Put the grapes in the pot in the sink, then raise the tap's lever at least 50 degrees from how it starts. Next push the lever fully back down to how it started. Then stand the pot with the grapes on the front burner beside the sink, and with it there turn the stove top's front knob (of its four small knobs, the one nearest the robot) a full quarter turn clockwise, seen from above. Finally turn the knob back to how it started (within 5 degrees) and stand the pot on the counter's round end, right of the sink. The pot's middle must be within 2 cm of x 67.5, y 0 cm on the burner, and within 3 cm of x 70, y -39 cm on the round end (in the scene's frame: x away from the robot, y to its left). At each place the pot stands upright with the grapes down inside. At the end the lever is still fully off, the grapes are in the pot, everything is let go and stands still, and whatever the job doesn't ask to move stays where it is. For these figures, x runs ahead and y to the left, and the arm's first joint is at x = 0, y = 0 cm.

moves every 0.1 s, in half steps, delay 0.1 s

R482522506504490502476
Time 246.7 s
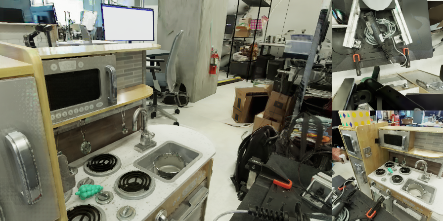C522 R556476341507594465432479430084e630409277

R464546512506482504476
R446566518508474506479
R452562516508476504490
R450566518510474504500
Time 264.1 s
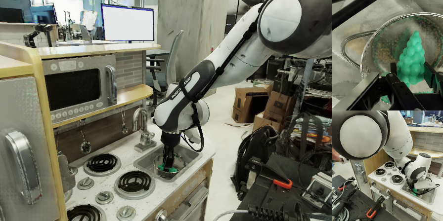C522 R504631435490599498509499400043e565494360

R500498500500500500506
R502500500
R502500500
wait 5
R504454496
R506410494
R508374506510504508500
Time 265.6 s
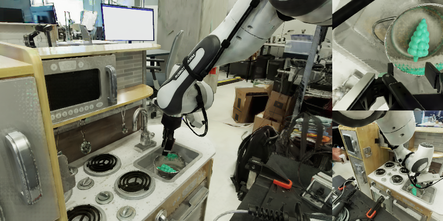C522 R502611442483598510505511401043e566478361

R506470552536512530462
R498488562538514530472
R490496572538514532481
R479506582538514532491
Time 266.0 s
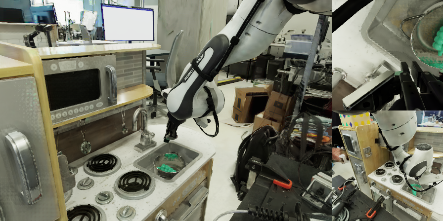C522 R503606450474593527498528404008e569474362

R475516584536512530500
R478516570526510524500
R476522564520508520500
R476522560516506516500
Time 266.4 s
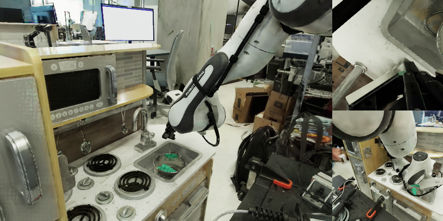C522 R501608459465583543489542410000e570485363

R476520558516504514500
R482514548514504510500
R486516540512502508500
R486514536510502506500
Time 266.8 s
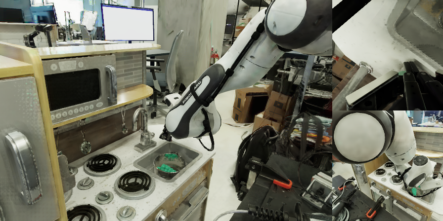C522 R498611464463580547485545412000e570494363

R484514532508500506500
R482516528506500504500
R484518524
R486518524
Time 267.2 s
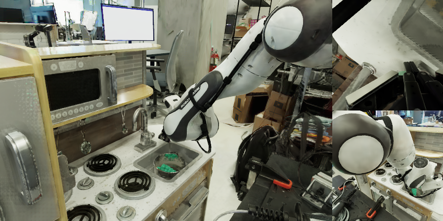C522 R497612467462578549484547413000e570499362

R488516522
R492512520
R496508516
R498504514
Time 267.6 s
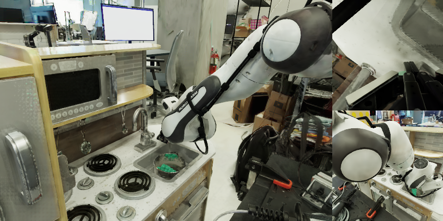C522 R495614468461578550484547413000e569504361

R498504512
R500502510
R500502510
R500502508
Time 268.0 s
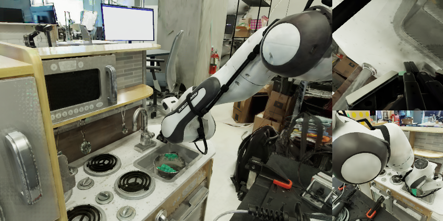C522 R495614469461577550484548414000e569506361

R500504506
R500502504
hold
hold
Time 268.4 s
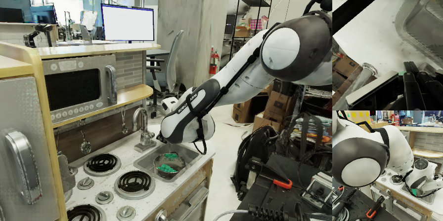C522 R495615470461577550484548414000e570507360

hold
hold
hold
hold
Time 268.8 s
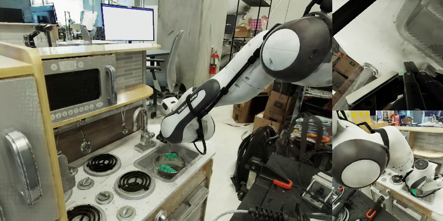C522 R495615470461577551484548414000e570508360

hold
hold
hold
R494496498
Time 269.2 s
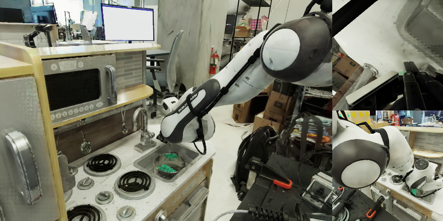C522 R495615470461577550484548414000e570508360

R488492498
R482490498
R478486500
R478486500
R478486500
R478486502
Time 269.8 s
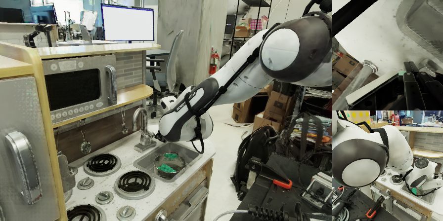C522 R493614470460577550484548414000e569508360

R482486502
R482486502
R482486500
R482486500
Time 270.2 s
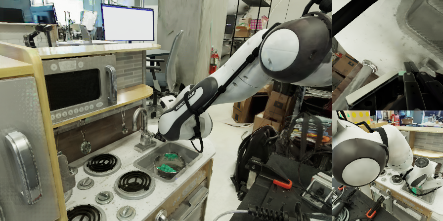C522 R493614470461578549484547413000e569508360

R482486500
R482486500
R482486500
R482486500
R482486500
